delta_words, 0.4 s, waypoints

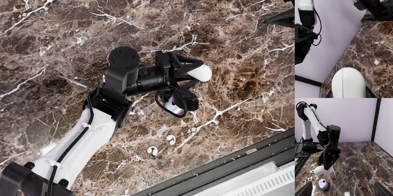R 227 492 293, -95 3 -30, -30 2 96, 84. L 111 593 178, 96 16 22, 1 79 -62, 39. Camera 757, 0 98 19, 100 0 0

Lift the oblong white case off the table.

R left 2 down 3 near 2 tipaway 0 open 1 L left 19 up 11 away 15 tipaway 23 cw 9 tipright 3 close 39
